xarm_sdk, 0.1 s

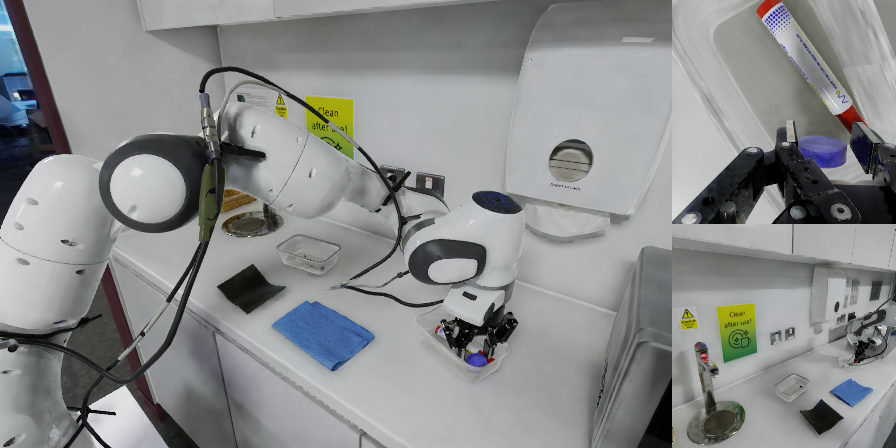R 617 -342 32, 15 3 -99, 72 -69 8, 46. Camera 46 -538 574, 65 63 -43, 69 -72 -2
arm.set_servo_cartesian([617.2, -342.4, 32.2, 175.1, -7.3, 46.8])
arm.set_gripper_position(450)

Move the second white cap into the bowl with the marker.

arm.set_servo_cartesian([616.7, -335.6, 79.4, 175.5, -6.8, 51.5])
